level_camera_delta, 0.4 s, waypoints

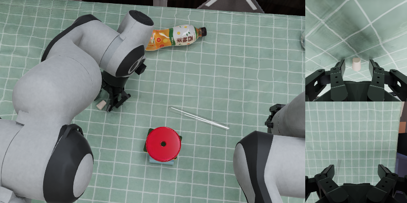R 276 837 139, 2 100 -1, -10 -1 -99, 85. L -152 1065 306, -38 82 -43, 75 0 -66, 47. Camera 1088, 0 96 28, 100 0 0

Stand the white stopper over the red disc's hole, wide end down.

R502499497500496500501 L499500500500500499500
